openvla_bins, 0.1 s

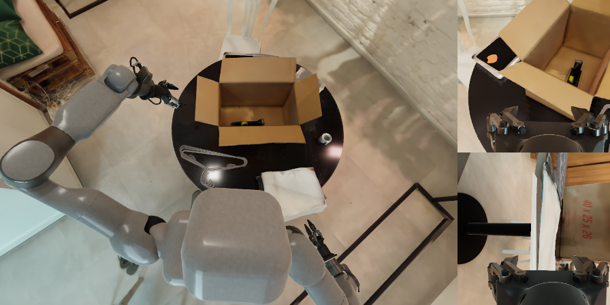R 406 367 1158, -38 -76 53, -12 -53 -84, 89. L -202 -243 965, 54 -7 84, 51 82 -26, 89. Camera 1251, 0 -30 -95

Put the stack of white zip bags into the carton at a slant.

128 128 129 128 128 128 255 128 128 128 128 128 128 255
